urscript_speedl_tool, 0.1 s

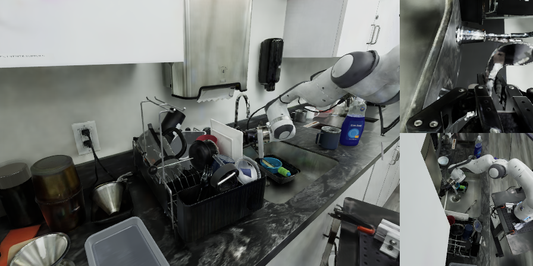R 120 408 977, -99 15 -3, -15 -99 0, 17. Camera 622, 0 35 94, 100 1 0

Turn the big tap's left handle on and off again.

speedl(in_tool([-0.003, 0.007, 0.037, 0.00, -0.73, 0.11]), a=5)
rq_move(255)
